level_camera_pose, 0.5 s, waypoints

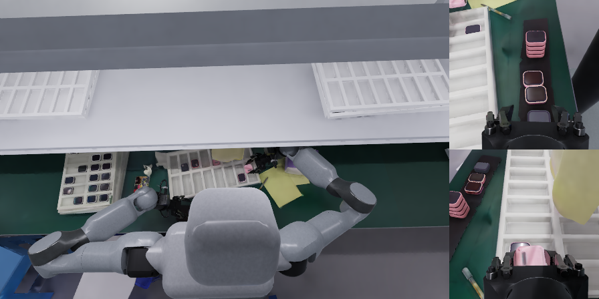R 102 1244 411, -58 81 -12, -23 -1 97, 50. L -200 1247 200, 56 83 0, 0 0 -100, 66. Camera 1343, -2 92 39, 100 2 0
R526811353442581488477499597050 L450812300556583500500500400066

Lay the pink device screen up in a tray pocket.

R511789335407534489486496599038 L460792312593536502501501400066
